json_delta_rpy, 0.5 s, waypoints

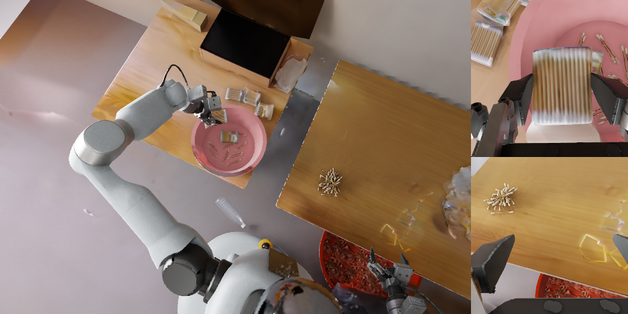R 291 -338 196, 77 21 -60, 27 -96 0, 98. L 503 409 133, 29 -41 -87, -81 -58 0, 58. Camera 109 138 1314, 22 11 -97, 44 -90 -1

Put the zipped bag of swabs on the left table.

{"left": {"position": {"x": 52.1, "y": 56.5, "z": 0.6}, "rotation": {"roll": 0.3, "pitch": 0.1, "yaw": 8.3}, "grip": 0.36}}
